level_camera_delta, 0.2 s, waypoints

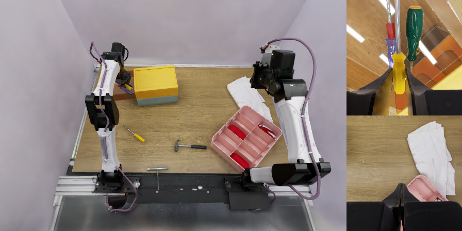R 338 620 525, -3 58 81, 100 0 4, 0. L -257 820 655, -20 93 32, 61 -13 78, 17. Camera 961, 1 87 49, 100 -1 0

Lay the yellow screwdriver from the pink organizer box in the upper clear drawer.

R500500500500500500500 L503516500497499500483
